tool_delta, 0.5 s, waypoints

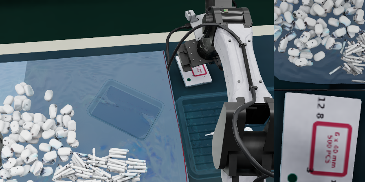R 164 734 529, -8 94 32, 95 -2 30, 88. L -260 493 196, -4 90 44, 100 0 9, 94. Camera 805, 0 86 51, 100 0 0

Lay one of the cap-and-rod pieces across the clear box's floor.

R458496467516490454501 L500500500
